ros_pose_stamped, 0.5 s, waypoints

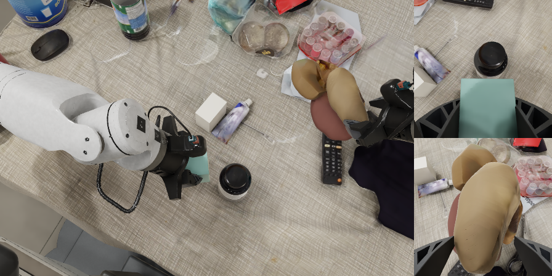R 545 -310 193, 25 51 -82, 89 -45 0, 67. L 307 -65 174, 25 -38 -89, -83 -55 1, 45. Camera 137 -177 951, 28 15 -95, 46 -89 0
right_pose: {position: {x: 0.5448, y: -0.3097, z: 0.1931}, orientation: {x: -0.811, y: -0.501, z: -0.255, w: 0.159}}
right_gripper: {position: 0.0667}
left_pose: {position: {x: 0.3067, y: -0.0649, z: 0.1742}, orientation: {x: 0.857, y: -0.459, z: 0.205, w: 0.113}}
left_gripper: {position: 0.0448}

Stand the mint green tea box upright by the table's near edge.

right_pose: {position: {x: 0.5448, y: -0.3095, z: 0.1931}, orientation: {x: -0.811, y: -0.502, z: -0.255, w: 0.160}}
right_gripper: {position: 0.0258}
left_pose: {position: {x: 0.2021, y: -0.0611, z: 0.0885}, orientation: {x: 0.738, y: -0.634, z: 0.176, w: 0.149}}
left_gripper: {position: 0.0404}
